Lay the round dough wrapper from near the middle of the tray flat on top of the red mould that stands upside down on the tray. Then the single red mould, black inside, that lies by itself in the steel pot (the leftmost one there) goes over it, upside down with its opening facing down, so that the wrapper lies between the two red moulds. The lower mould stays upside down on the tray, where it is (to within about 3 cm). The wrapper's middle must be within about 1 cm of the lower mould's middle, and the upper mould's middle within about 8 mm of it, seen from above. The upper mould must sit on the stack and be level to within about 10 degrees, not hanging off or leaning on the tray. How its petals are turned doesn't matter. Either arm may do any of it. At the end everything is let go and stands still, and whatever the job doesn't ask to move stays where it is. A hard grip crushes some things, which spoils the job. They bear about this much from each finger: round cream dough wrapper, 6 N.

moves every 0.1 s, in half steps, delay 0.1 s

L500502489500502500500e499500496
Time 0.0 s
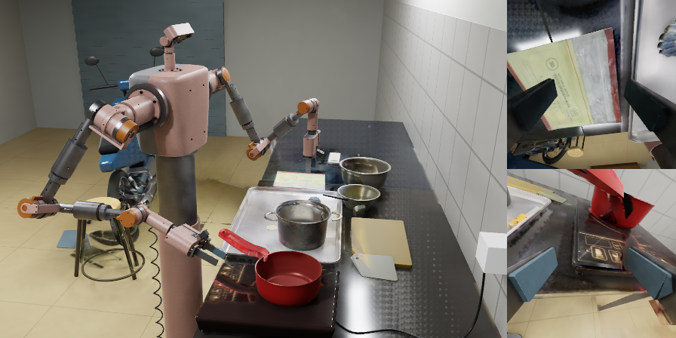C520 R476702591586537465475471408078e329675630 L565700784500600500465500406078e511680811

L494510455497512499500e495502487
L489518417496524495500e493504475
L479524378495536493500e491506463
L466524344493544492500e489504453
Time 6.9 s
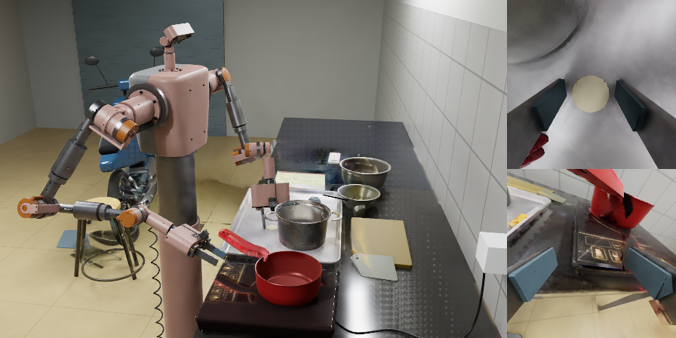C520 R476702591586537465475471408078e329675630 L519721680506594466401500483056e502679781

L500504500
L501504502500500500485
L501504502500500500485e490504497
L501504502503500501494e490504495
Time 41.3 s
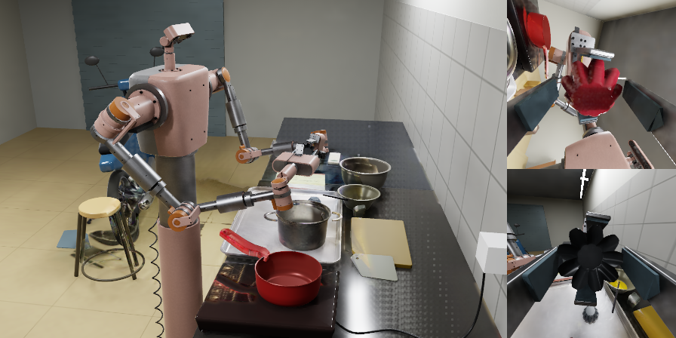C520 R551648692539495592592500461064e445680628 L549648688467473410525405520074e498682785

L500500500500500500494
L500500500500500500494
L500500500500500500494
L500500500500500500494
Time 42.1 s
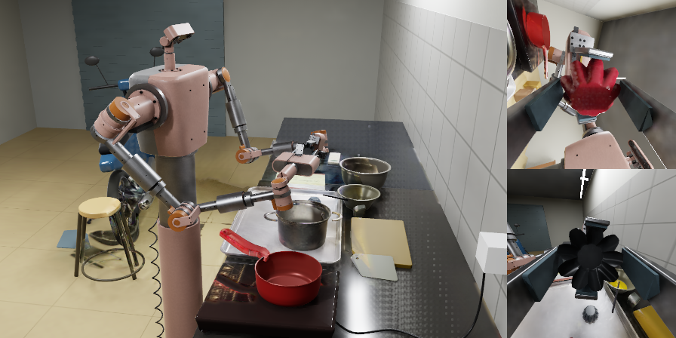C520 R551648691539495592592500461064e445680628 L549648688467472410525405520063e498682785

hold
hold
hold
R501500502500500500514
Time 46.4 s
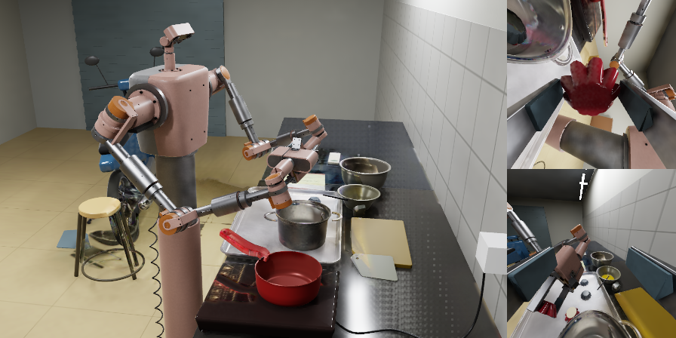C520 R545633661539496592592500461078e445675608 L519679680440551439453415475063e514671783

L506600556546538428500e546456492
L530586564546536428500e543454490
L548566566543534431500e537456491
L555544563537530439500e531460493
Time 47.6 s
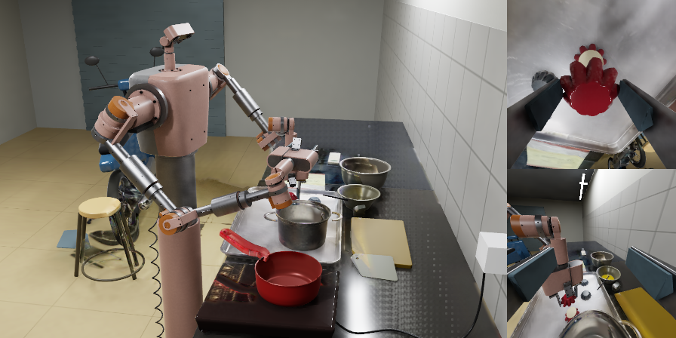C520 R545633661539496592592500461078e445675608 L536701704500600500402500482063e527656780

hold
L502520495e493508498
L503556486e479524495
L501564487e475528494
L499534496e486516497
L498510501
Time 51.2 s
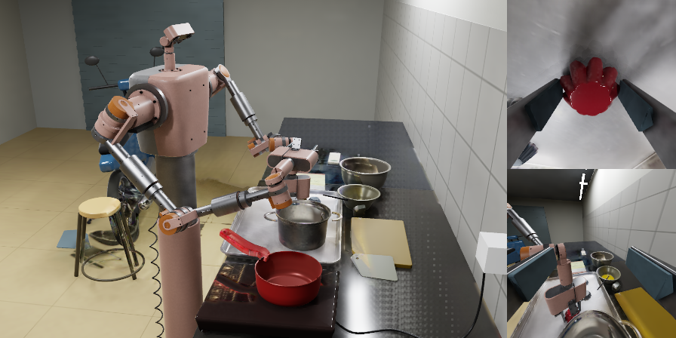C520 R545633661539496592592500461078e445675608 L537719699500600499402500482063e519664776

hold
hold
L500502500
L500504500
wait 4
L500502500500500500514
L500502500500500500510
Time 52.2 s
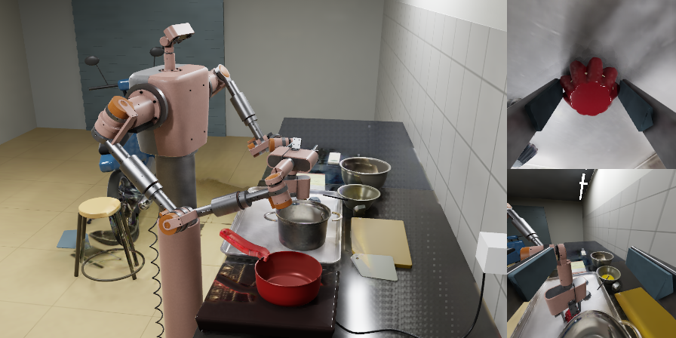C520 R545633661539496592592500461078e445675608 L537720699500600499402500482072e519664777

hold
hold
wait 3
L500488500
L500476500
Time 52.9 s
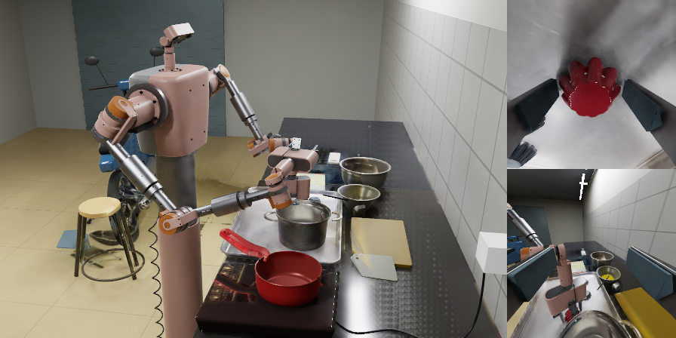C520 R545633661539496592592500461078e445675608 L537720699500600500402500482074e519664776

L498472501
L500470500
L499470498
L499472498
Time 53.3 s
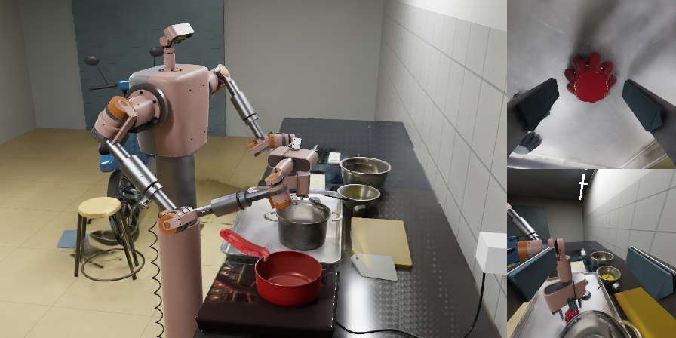C520 R545633661539496592592500461078e445675608 L537714700500600500402500482074e520662776

L500472500
L502470499
L501470497
L499470498
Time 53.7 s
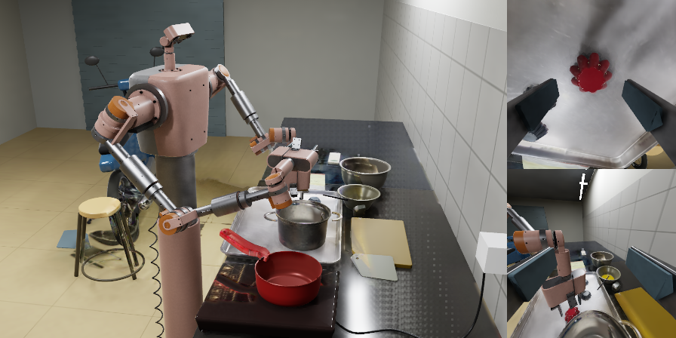C520 R545633661539496592592500461078e445675608 L537708699500600500402500482074e521660775

L500470500
L500472500
L499484498
L501494497e509490501
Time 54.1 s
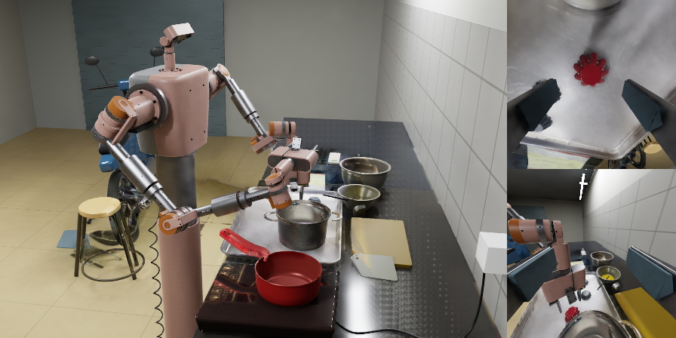C520 R545633661539496592592500461078e445675608 L537703699500600500402500482074e522658774

Le510492503
hold
hold
hold
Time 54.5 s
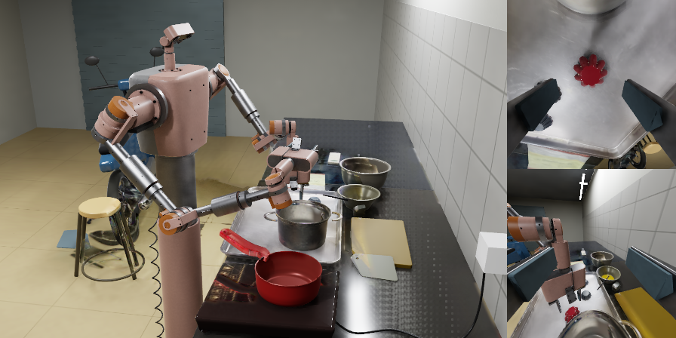C520 R545633661539496592592500461078e445675608 L537703699500600500402500482074e523657774

hold
hold
hold
hold
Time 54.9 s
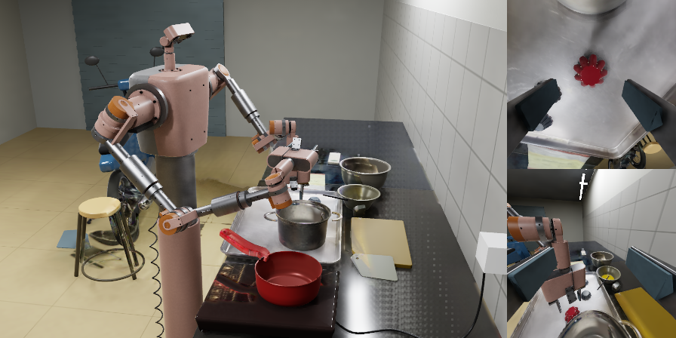C520 R545633661539496592592500461078e445675608 L537703699500600500402500482074e523657774

hold
hold
hold
hold
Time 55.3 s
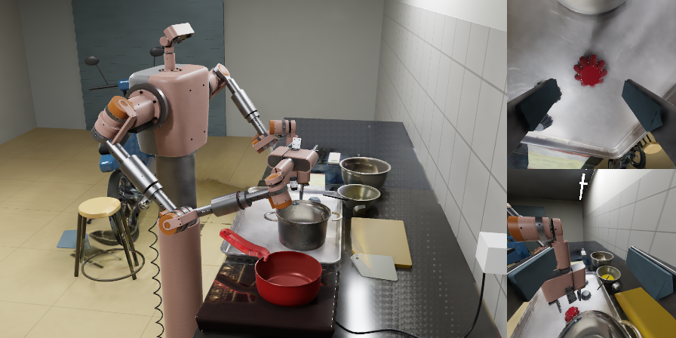C520 R545633661539496592592500461078e445675608 L537703699500600500402500482074e523657774

hold
hold
hold
hold
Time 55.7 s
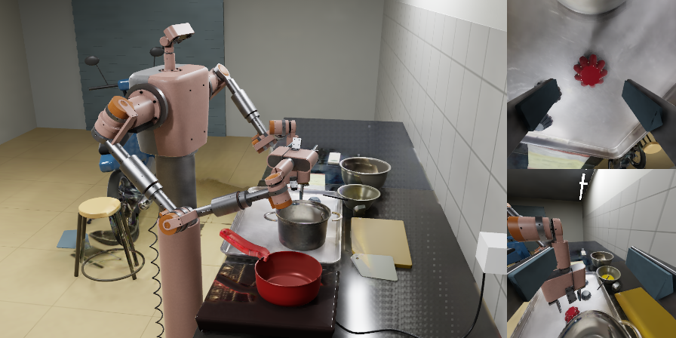C520 R545633661539496592592500461078e445675608 L537703699500600500402500482074e523657774

done
